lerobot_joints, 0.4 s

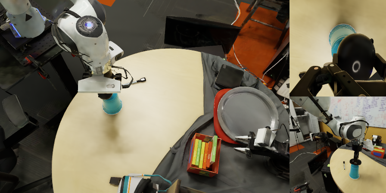R joints -23 25 24 -111 -15 132 -125, 615 -16 170, -1 -1 -100, -73 -68 1, 62. Camera 1026 -239 966, -31 34 -89, 73 68 1
{"j1.pos": -23.4, "j2.pos": 25.4, "j3.pos": 23.6, "j4.pos": -111.0, "j5.pos": -14.9, "j6.pos": 131.7, "j7.pos": -125.3, "grip.pos": 70}

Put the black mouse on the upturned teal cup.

{"j1.pos": -23.2, "j2.pos": 25.9, "j3.pos": 23.6, "j4.pos": -111.2, "j5.pos": -14.6, "j6.pos": 133.1, "j7.pos": -124.5, "grip.pos": 25}
